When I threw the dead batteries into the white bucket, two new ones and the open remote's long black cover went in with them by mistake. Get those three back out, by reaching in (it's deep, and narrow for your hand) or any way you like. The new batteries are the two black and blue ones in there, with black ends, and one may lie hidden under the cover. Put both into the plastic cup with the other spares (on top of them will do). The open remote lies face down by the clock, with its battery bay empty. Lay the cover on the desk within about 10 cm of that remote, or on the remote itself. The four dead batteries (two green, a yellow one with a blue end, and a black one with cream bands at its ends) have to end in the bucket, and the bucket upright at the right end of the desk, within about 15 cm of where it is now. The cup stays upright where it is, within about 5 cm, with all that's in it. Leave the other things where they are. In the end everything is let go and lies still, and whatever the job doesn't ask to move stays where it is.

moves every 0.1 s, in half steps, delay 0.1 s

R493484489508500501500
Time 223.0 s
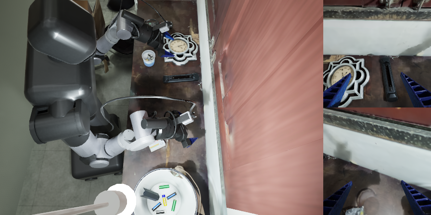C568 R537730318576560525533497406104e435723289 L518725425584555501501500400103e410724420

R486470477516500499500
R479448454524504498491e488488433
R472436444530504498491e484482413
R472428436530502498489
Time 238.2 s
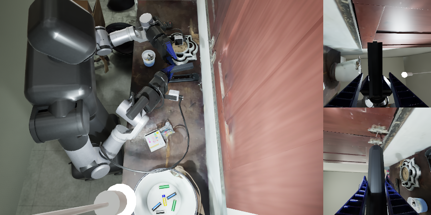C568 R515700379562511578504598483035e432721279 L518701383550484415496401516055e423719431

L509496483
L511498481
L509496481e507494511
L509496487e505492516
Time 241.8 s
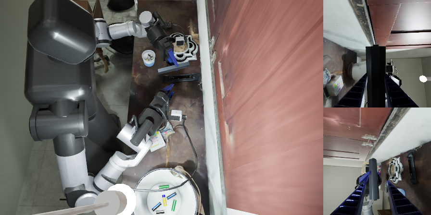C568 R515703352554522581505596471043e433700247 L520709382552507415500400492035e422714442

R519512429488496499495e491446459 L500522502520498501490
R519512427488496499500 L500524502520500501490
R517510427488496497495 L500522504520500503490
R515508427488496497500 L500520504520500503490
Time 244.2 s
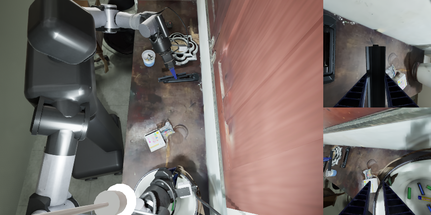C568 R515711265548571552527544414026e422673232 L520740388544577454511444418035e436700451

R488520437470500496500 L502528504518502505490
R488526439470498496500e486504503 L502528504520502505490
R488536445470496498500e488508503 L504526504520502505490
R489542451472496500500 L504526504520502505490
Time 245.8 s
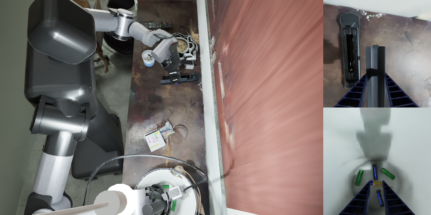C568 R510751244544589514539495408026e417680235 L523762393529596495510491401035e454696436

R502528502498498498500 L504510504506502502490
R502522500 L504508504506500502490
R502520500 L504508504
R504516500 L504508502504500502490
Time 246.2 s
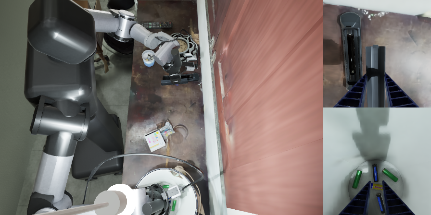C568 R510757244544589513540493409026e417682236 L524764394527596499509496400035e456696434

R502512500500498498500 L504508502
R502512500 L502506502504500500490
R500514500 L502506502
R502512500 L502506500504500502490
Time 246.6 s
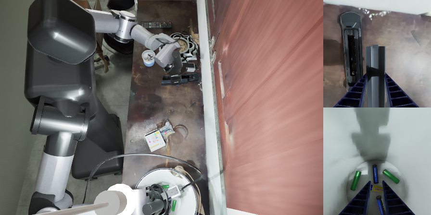C568 R510760244545588514541493409026e417684237 L524765394527596501509498400035e457696432

R502510498 L504506502
R502504498 L502502502
hold
hold
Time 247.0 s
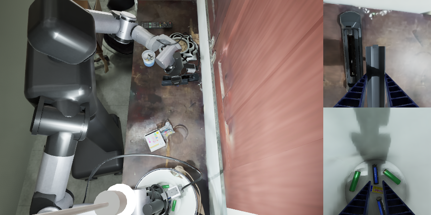C568 R510761244545588514541493409026e417685237 L525766394526597502509500400035e457696431

hold
R504510502 L501514488
R506522502 L500528476
R502516502 L497522480
R502514500 L499522492
R504516500 L500528496
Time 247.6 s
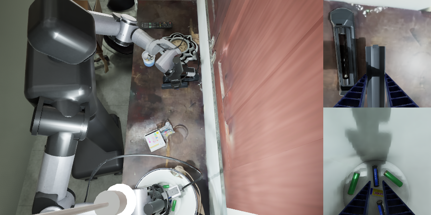C568 R511764244545588514541493409026e418686237 L525770391526597502509500400035e458697428

R502514502 L496524494
R502512502500498500500 L498520500
R502512502 L500518500
R502512500 L498518502
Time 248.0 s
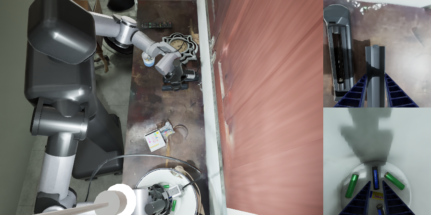C568 R512767245545588514542493409026e419687238 L525774390526597502509500400035e457698427

R502506500 L498512500
R502506500 L498512500
R502506500 L500512500
R502508500 L498514500
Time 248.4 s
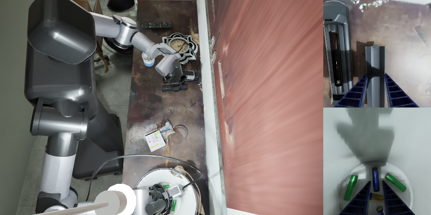C568 R512768245545588514542493409026e419688238 L525777390526597502509500400035e457699426

R502508500 L498514500
R500506502 L498510500
R500502500500500500474 L500504500500500500514
R498504500500500500474 L500502500500502500511
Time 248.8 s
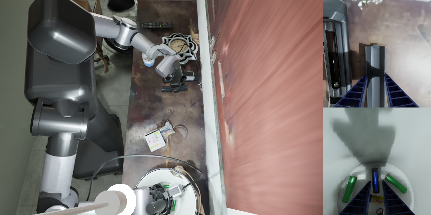C568 R512769245545588514542493409014e420689239 L525778390526597502509500400036e457699426

R498504500500500500487 L500502500500502500508
R498502500500500500487
R498502500500500500487
hold
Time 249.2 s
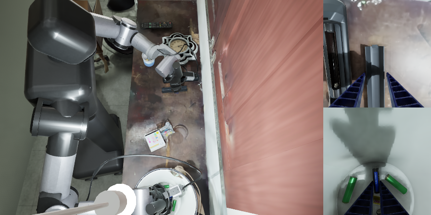C568 R513769245545588514542493409014e419688239 L525779390526597502508500400045e457699426

hold
R498502500
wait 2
R492480499 L498494500
R488456497 L498486500
R494434496498504500490 L498482498
R496426500498506500490 L502482498
R498430502498504500490 L502482498
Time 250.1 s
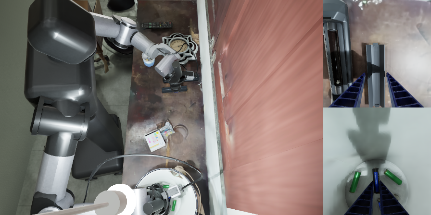C568 R510758245545589513539493408014e417683236 L524776390526597502508500400045e457699427

R498432502500504500490 L502482498
R498428506502506500490 L500482498
R500424506500508500490 L500482498
R502448504 L502488498
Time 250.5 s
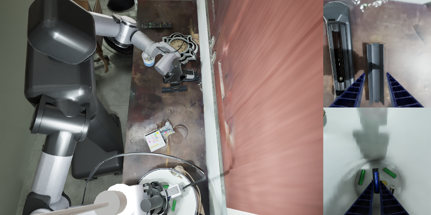C568 R509744246544589511534495406014e416678234 L524774391526597502508500400045e457698428

R502450506502504498490e498498500 L502486498498498498500
R499438512506510498490e498498500 L498480498496498498500
R507424517506510494490 L496478498
R505448510502504496490 L498484498498500498500
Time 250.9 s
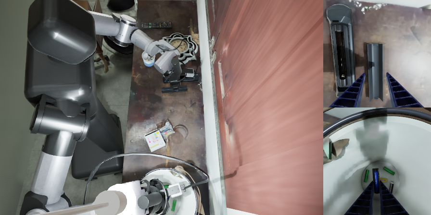C568 R509733248545588512529498404014e416676234 L523770390527596501509498400045e456698429

R503452516506504496490 L498482496496498498500
R500442530512508497490 L496478498494498498500
R502432532512508497490 L496474498492500495500
R503454522506504496490 L496484500
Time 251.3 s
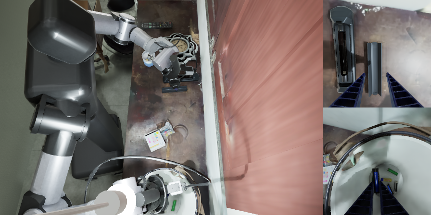C568 R508724252547587515524504403014e417675233 L523767390528596498510495401045e456698432

R504462530510504497490 L494480498496498498500
R501456548520504499490 L492472497492498497500
R503460542516502499490 L496474498492498495500
R503468544516502499490 L492474497490496495500
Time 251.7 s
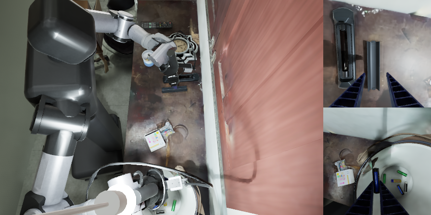C568 R509715261548585523521515403014e419674233 L521762390530595494511490401045e453698436

R500470558522502499490 L488468495486498493500
R500472564524500500490 L488464497484496493500
R500478566524500500490e516524507 L488464495484496493500
R499484570524500502490e516528507 L488462495483496491500
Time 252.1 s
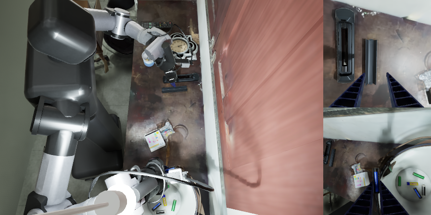C568 R508710274548580537519531407014e421676233 L519756389535593485513479403045e448699442

R497488572526498502490 L486460495483496491500
R497488572526496502490 L486460495483496491500
R497490570526498504490 L486458495481496491500e463514520
R499490570524498504490 L484458497480496493495e461514517
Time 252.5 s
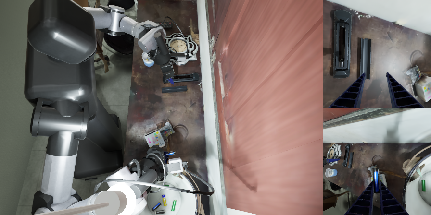C568 R508707289546572552519549415014e423681235 L516748388541587474514466407045e441700447

R497490572524496504490 L484456495478496493495
R497488572522496503490 L486454495479496491500
R497488570522498505490 L484456497479496491500
R497488572522498505490 L484454497478496493500
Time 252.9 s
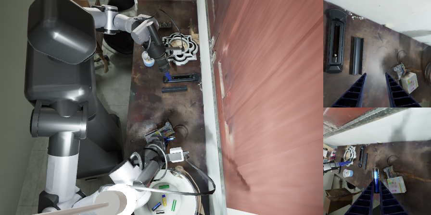C568 R507705303542564564518563425014e426685236 L512739387546580462514451414041e433702451

R497490572522496505490e523528516 L484452499478496493500
R497490572522496505490e525530516 L484450499479496491500
R499488570520496505490 L482452499476496492500
R499488570520496505490 L482450497476496492495
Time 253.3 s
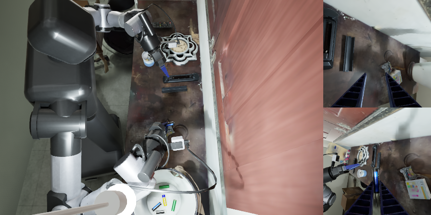C568 R507703318538555574516575436014e431690239 L509729386551570450514436424041e424703454

R499488570520496507490 L484450497476496492495
R497490570520496507490 L482448495474496492500e456518495
R497490570520496507490 L484448497474496492500e457518491
R497490572520496507490 L486448493472496492500
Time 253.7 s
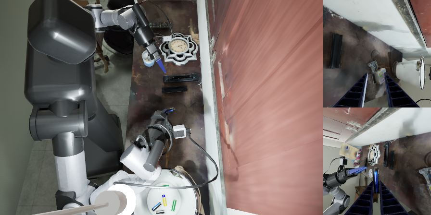C568 R507702330534547581513583446013e436693242 L505720385555559441512424436036e416705455

R499488570520496507490 L491448491472496492500
R497488570520496507490 L491450489472498492500
R499490570519496509490e527538540 L493450487472498492500
R497490570521494509490e525542546 L499450484472498492500
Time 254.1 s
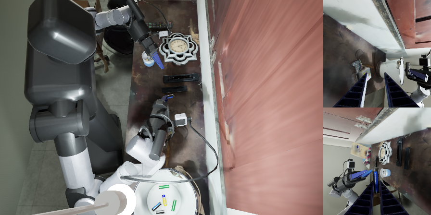C568 R507699347529536589509591461013e442700248 L503709383559540430509411456036e409709452

R498488566520494507490 L501452482472498492500
R499492540512498505490 L501472490482498495500
R500494534510498505490 L505480490486500497500
R501494538512498505490 L507474486484500497500
